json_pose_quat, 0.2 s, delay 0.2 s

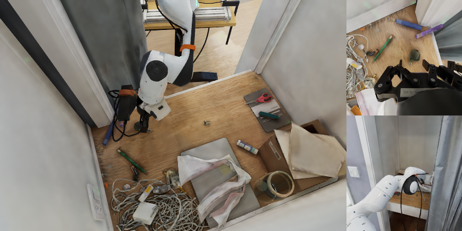R 770 -238 87, 6 -24 -97, -100 4 -7, 71. Camera 1199 -128 993, -45 2 -89, 6 100 0
{"arm": {"position": [0.770, -0.238, 0.087], "rotation": [0.063, 0.684, -0.719, 0.109], "gripper": 0.071}}

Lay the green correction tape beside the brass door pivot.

{"arm": {"position": [0.779, -0.248, 0.072], "rotation": [0.074, 0.675, -0.723, 0.126]}}
